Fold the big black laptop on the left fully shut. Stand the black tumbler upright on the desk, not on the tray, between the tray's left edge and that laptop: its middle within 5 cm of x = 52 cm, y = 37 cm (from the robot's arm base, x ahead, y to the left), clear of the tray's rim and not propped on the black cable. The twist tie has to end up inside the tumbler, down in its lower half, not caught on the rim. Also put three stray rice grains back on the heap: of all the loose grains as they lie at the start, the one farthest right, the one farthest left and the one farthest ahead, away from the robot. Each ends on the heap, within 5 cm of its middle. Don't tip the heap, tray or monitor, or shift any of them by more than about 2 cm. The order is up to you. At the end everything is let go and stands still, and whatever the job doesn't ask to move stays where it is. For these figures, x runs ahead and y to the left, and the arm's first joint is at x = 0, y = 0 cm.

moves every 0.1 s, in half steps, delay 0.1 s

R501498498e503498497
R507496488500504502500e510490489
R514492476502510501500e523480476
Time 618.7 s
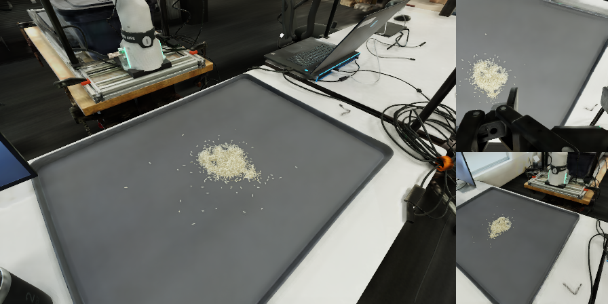C546 R472530413528596498554487583088e381459510

R526486456505518503500e539466459
R541482434505524505500e561454439
R555482416508530508500e580442418
R571486399509536510500e600438398
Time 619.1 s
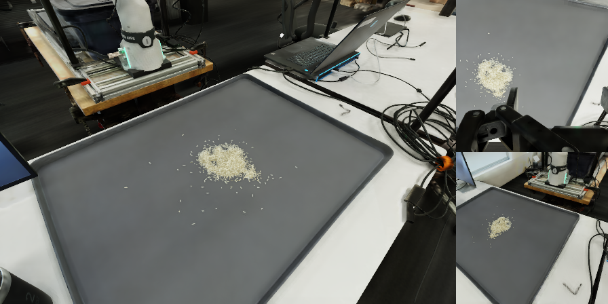C546 R474528409527596497561486578088e384457506

R587494387511540512500e619438383
R600504375511542512500e636444368
R612518366512546514500e651456356
R625534359512548514500e661470347
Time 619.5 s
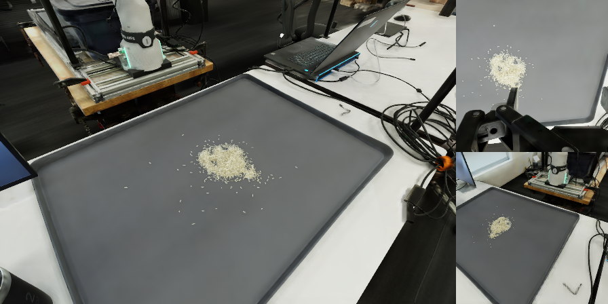C546 R483527395522597496576486564088e398449492

R636552354511550512500e672490341
R644572354509550512500e678512339
R649594357509550512500e680536339
R649614363509550512500e678558339
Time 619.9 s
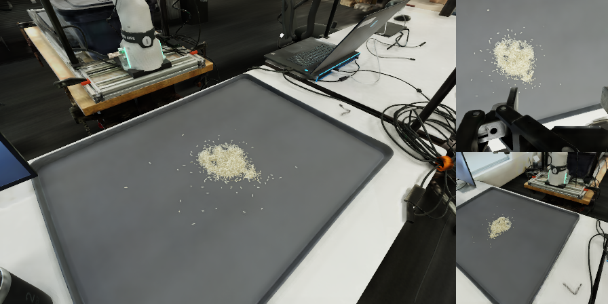C546 R503536374514599495591489540088e422448470

R648632367509552510500e673582344
R644648377508550508500e665602355
R639660390506548509500e656620367
R630670403504546507500e645634381
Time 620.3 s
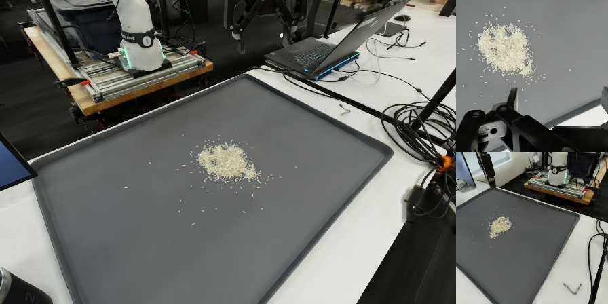C546 R522558359507600497598493517088e444459451

R621674417504546507500e630644395
R610674431503542505500e615650409
R599670444503540505500e600652421
R588660455503536503500e583648436
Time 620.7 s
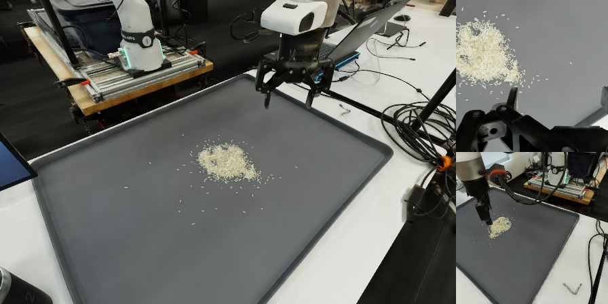C546 R536585351502600499600498496088e461477437

R578646466502532501500e567640448
R567628473500528500500e553626458
R557606479500524500500e541608467
R546580484500520498500e529588476
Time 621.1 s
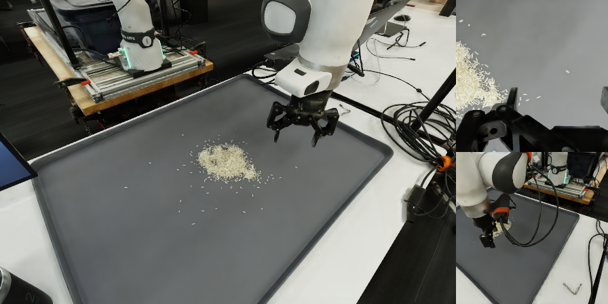C546 R544607349499600500598501482088e470493431

R535550485500516498500e518564483
R525524485499510496500e510540489
R519506487499506496500
R516496490501504496500
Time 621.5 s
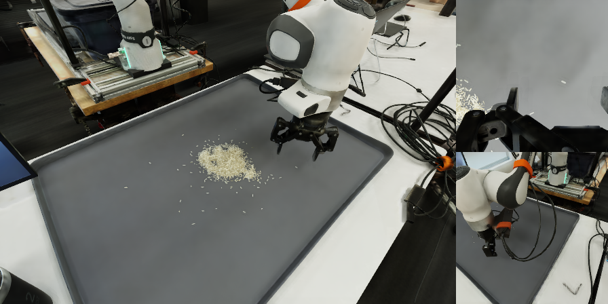C546 R547614348499600500597501477088e473501429

R514496490
R511498493
R509500494
R505502495
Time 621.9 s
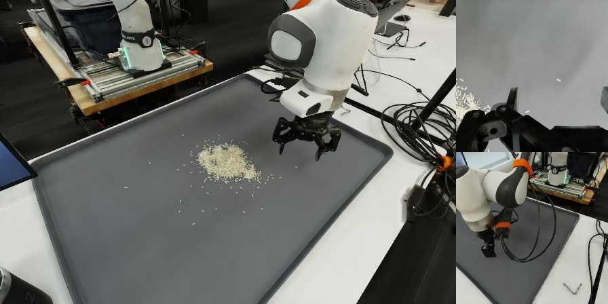C546 R548613348500600499597500477088e473501429

R503502497
hold
hold
R499498504
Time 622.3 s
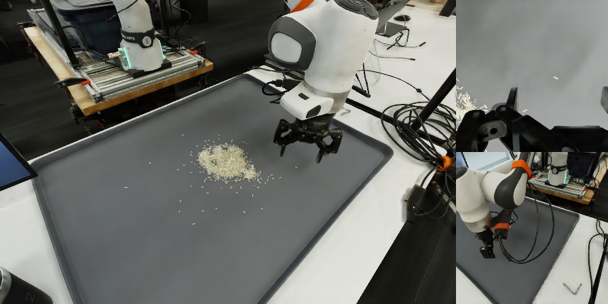C546 R549614347501600499597499476088e473502428

R499498504
R499498502
hold
hold
